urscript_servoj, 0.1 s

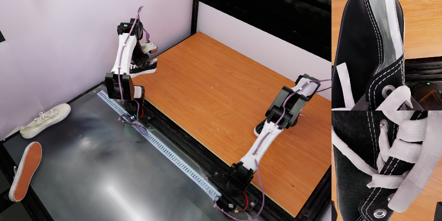R joints 3 132 114 -85 -11 -6, 392 -258 60, -23 17 -96, 10 -97 -20, 74. L joints 38 46 66 -94 6 44, 97 360 213, 29 8 -95, -11 -99 -12, 20. Camera -504 -418 1026, 45 46 -76, 71 -70 0
servoj([0.0497, 2.3062, 1.9932, -1.4855, -0.1838, -0.1062]) # right
rq_move(42) # right
servoj([0.6567, 0.7963, 1.1499, -1.6439, 0.1045, 0.7687]) # left
rq_move(197) # left

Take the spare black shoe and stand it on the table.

servoj([0.1447, 2.0279, 1.8700, -1.5223, -0.1511, -0.0966]) # right
rq_move(1) # right
servoj([0.3781, 0.8012, 1.1473, -1.5506, 0.2408, 0.9374]) # left
rq_move(255) # left
